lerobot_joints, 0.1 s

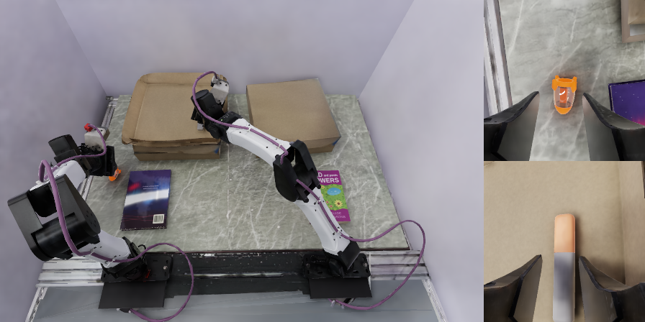R joints 45 141 126 -15 27 43, 515 125 147, 87 22 -44, 2 -91 -42, 39. L joints 32 88 47 -10 23 31, 335 455 71, 70 -3 -71, -10 -99 -6, 46. Camera -122 7 858, 51 -3 -86, -2 -100 2
{"right_j1.pos": 44.5, "right_j2.pos": 141.3, "right_j3.pos": 125.9, "right_j4.pos": -14.8, "right_j5.pos": 27.1, "right_j6.pos": 42.5, "right_grip.pos": 44, "left_j1.pos": 31.8, "left_j2.pos": 88.2, "left_j3.pos": 47.1, "left_j4.pos": -10.0, "left_j5.pos": 22.8, "left_j6.pos": 30.9, "left_grip.pos": 52}

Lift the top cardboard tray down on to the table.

{"right_j1.pos": 44.3, "right_j2.pos": 137.1, "right_j3.pos": 125.1, "right_j4.pos": -13.1, "right_j5.pos": 28.0, "right_j6.pos": 39.5, "right_grip.pos": 45, "left_j1.pos": 32.1, "left_j2.pos": 80.8, "left_j3.pos": 49.9, "left_j4.pos": -23.3, "left_j5.pos": 23.7, "left_j6.pos": 29.3, "left_grip.pos": 53}
